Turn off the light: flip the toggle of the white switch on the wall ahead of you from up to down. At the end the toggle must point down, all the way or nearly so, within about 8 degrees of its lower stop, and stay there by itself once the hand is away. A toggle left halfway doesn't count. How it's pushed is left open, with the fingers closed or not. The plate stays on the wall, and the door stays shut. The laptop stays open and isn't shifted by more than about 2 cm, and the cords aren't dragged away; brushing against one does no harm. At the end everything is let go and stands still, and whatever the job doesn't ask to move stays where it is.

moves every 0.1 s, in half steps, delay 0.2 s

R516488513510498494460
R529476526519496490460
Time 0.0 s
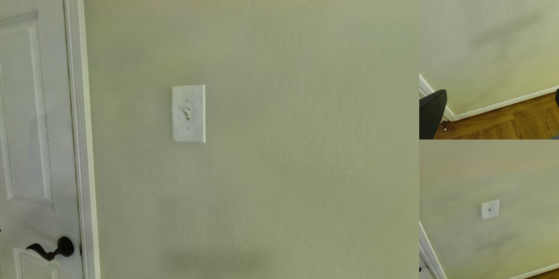C507 R440529301549561562580497439087

R546464542529494483460
R554456553536492478460
R562452555540492476473
R561450556540490476486
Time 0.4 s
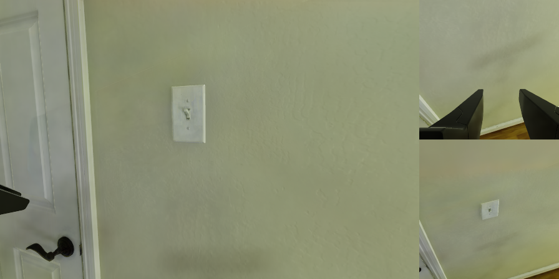C507 R447524306552547571581499441022

R560450554539490477500
R560452554539492477500
R558452553539492477500
R558450553539492477500
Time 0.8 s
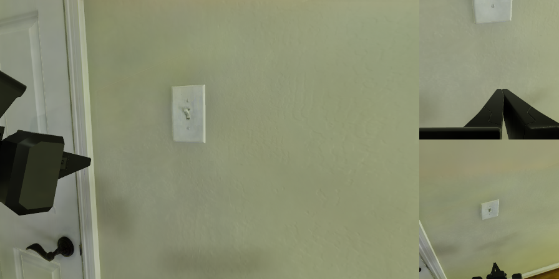C507 R460515318553518583584502446000

R557450554539490477500
R560448554540492476500
R546460542532494481500
R534468531525494486500
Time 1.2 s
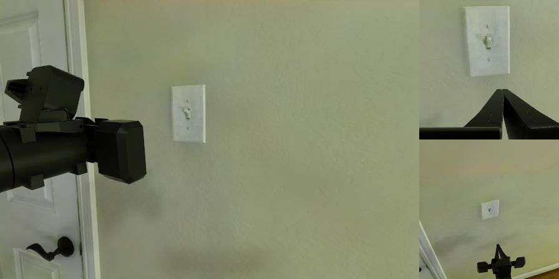C507 R473507329549487586587503451000

R515482515513496493500
R503492506
R498496499
R498494499
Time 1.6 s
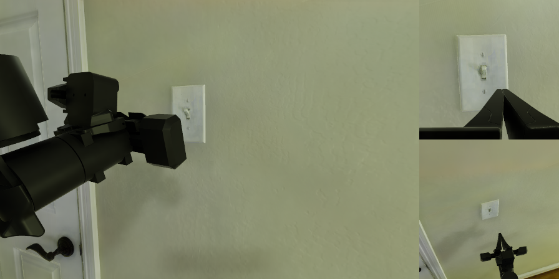C507 R479502334545471585589503454000

hold
R498496499
R498496499
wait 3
R504494518
R509484534
R515474557
R522466570
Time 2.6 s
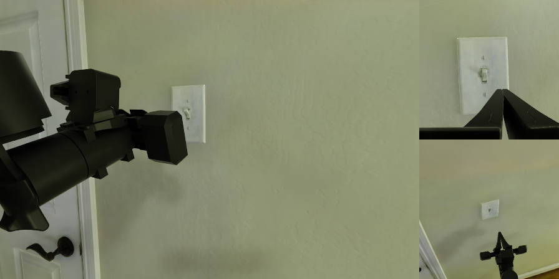C507 R479501336544470585589503454000

R521466576
R519468573
R516480560
R514488548
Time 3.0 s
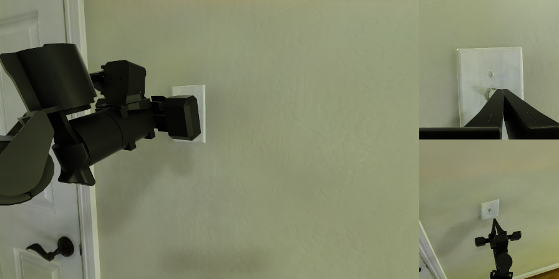C507 R483495350544471585589502454000

R512498533
R508504524
R504512513
R503516506
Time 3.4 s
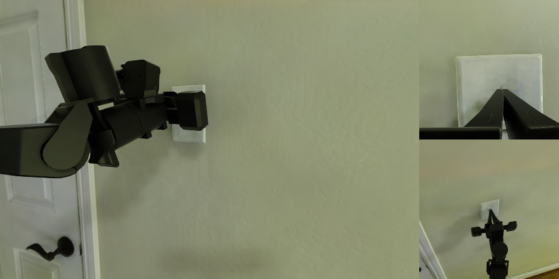C507 R485493359544471585589502454000

R504524502
R502524501
R502526501
R503528504
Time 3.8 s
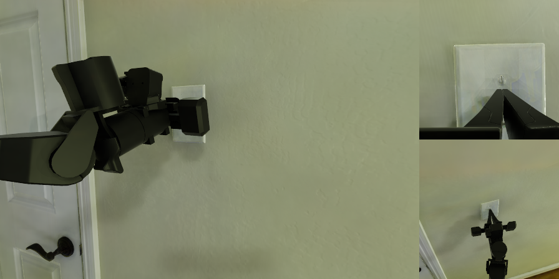C507 R486495360544470585589502454000

R502524501
R504524502
R502512501
R501508503
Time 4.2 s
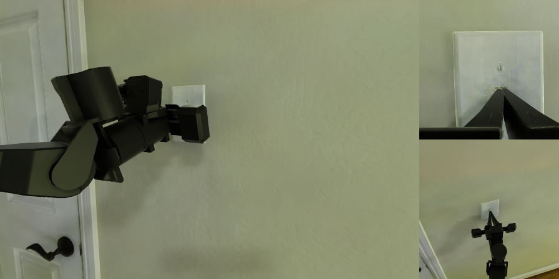C507 R486498359544470584589502454000

R501508503
R501508503
R502508501
R501508503
R501506503
R501504503
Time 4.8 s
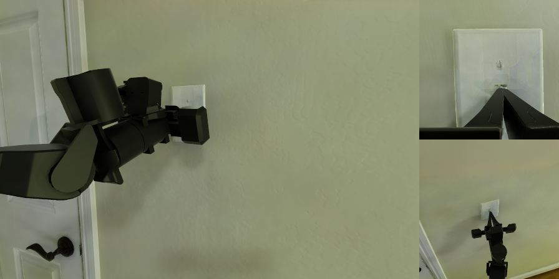C507 R486499359544470584589502454000

hold
R497504485500500500540
R491504470500500500540
R483510446499500502540
R473498425501500498540
R468500414501500498538
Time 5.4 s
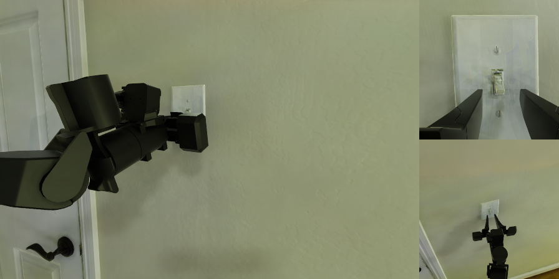C507 R485502356545472585589503454039

R468506414501500498528
R475504431503500499506
R480500447
R488494471
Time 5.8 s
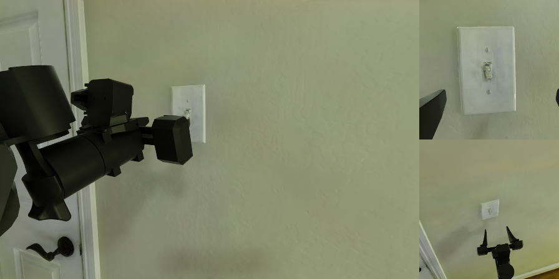C507 R480503340545472585589502454088

R494492490
R498490499
R498490499
R497490496
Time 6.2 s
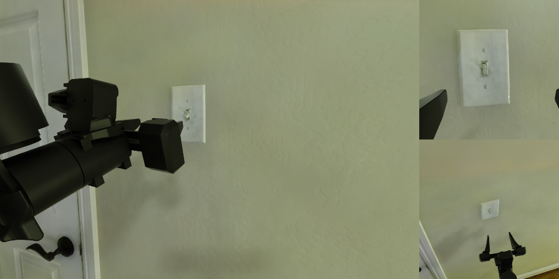C507 R478504335545472585589503454087

R499492497
R499496497
R498494499
hold
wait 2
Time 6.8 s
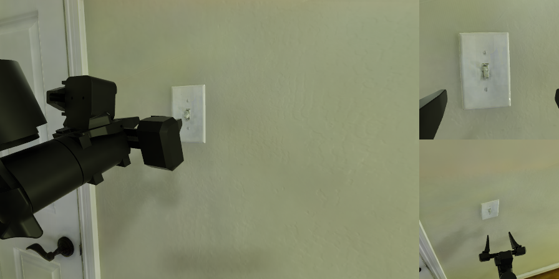C507 R478503335545471584589503454087

hold
hold
hold
hold
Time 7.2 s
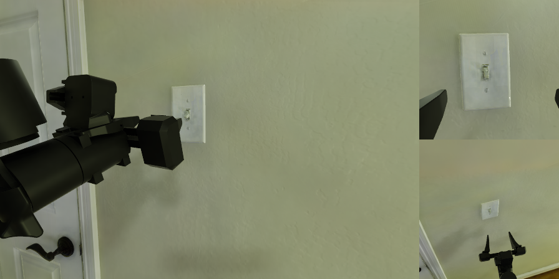C507 R478503335545471584589503454087

hold
hold
hold
hold
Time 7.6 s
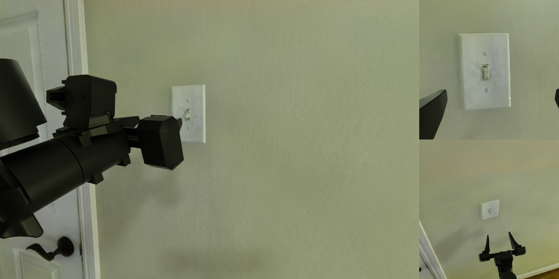C507 R478503335545471584589503454087

hold
hold
hold
hold
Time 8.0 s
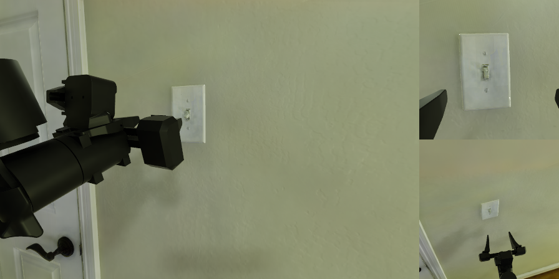C507 R478503335545471584589503454087

done
